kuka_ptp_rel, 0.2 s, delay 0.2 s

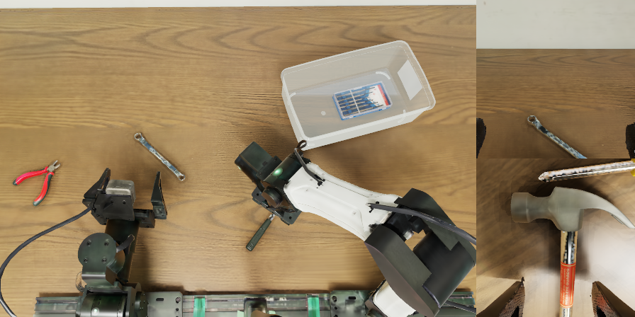R joints 45 101 57 -43 4 80, 221 -52 22, 7 -3 -100, -59 -81 -2, 47. L joints -2 2 0 -6 3 1, 244 237 162, 99 -7 -15, -7 -100 -1, 94. Camera 23 40 904, 33 -1 -95, -1 -100 0

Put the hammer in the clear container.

R: PTP_REL {A1 0.17, A2 0.16, A3 -0.04, A4 0.02, A5 0.02, A6 0.08}
R: GRIP(45.9)
